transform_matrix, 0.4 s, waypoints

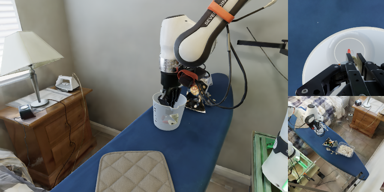R 411 -35 56, 0 0 -100, 21 98 0, 13. Camera 202 590 432, 41 -80 -43, -89 -45 -1
matrix: -0.978 0.207 0.005 0.411 0.207 0.978 -0.001 -0.035 -0.005 0.000 -1.000 0.056; gripper: 0.013

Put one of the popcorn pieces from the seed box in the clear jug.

matrix: -0.983 0.184 0.005 0.412 0.184 0.983 0.002 -0.037 -0.004 0.003 -1.000 0.055; gripper: 0.030
